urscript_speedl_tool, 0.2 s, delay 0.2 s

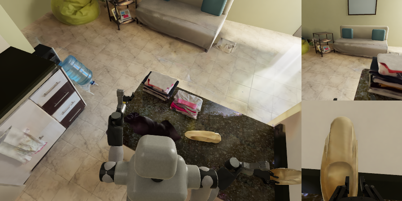R 769 1015 99, 94 1 -34, -34 -4 -94, 21. L -157 961 682, 16 26 95, 99 -1 -16, 70. Camera 1135, 2 84 54, 100 -2 0

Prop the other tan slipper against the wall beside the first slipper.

speedl(in_tool([0.002, 0.000, -0.019, 0.00, 0.00, 0.00]), a=5) # right
rq_move(176) # right
speedl(in_tool([0.000, 0.000, 0.000, 0.00, 0.00, 0.00]), a=5) # left
rq_move(0) # left
